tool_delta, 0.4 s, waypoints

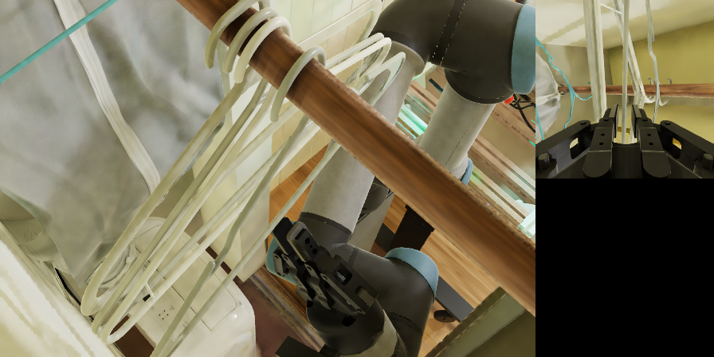R 28 564 221, -45 -82 35, 65 -57 -50, 17. Camera 1379, 0 89 45, 100 0 0

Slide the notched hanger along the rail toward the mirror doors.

R498499519500499499499
